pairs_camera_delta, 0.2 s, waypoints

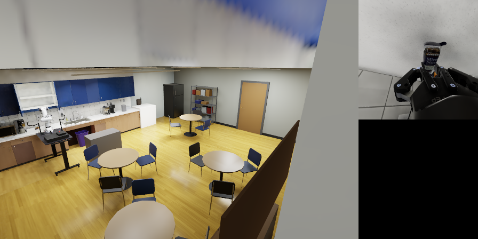R -4039 155 5385, -51 81 30, -10 29 -95, 32. Camera 1906, 0 -95 -30

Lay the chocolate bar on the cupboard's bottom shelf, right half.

position x=+17 y=-79 z=-33 rotation rx=+0.3 ry=+7.2 rz=+1.8 grip=-32
